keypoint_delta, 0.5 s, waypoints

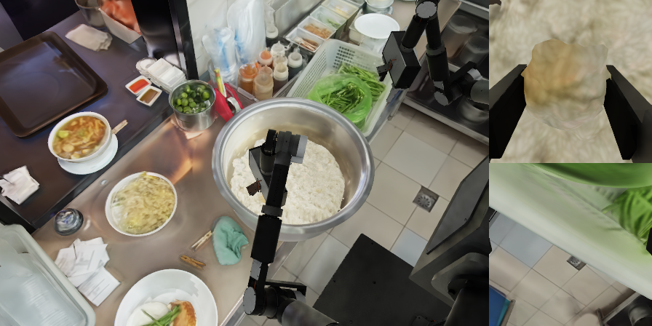R 454 877 835, -3 100 1, -6 -1 100, 82. L 58 970 490, 0 100 1, -37 -1 93, 33. Camera 1043, 0 85 53, 100 0 0

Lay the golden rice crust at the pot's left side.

R499498500499501500498500500 L500512501495500513505500485
